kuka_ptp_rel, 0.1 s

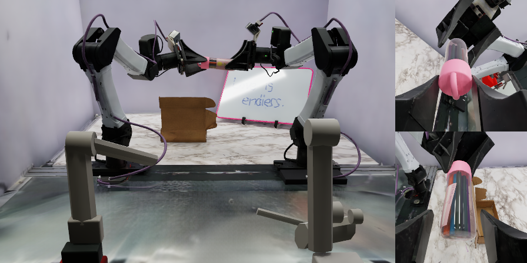R joints 16 65 44 29 -72 8, 227 -71 318, 2 100 5, 100 -2 -2, 65. L joints -27 71 40 48 51 -59, 232 25 323, 20 -97 16, -70 -2 71, 43. Camera -1078 50 461, 96 -1 -29, -1 -100 0

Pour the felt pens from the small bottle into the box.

R: PTP_REL {A1 -0.07, A2 -0.01, A3 0.03, A4 -0.03, A5 -0.07, A6 0.02}
R: GRIP(65.5)
L: GRIP(0.0)
